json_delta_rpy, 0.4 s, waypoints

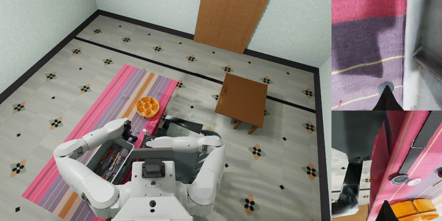R 488 52 76, 52 3 -85, 20 97 16, 0. L 486 258 29, -29 15 -95, -84 45 32, 0. Camera -108 -27 1422, 54 -3 -84, -2 -100 3

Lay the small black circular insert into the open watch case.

{"right": {"position": {"x": -0.8, "y": 1.1, "z": -1.8}, "rotation": {"roll": -0.3, "pitch": 0.7, "yaw": -0.1}}, "left": {"position": {"x": 5.2, "y": 3.6, "z": 6.2}, "rotation": {"roll": 0.2, "pitch": -0.2, "yaw": 0.7}}}
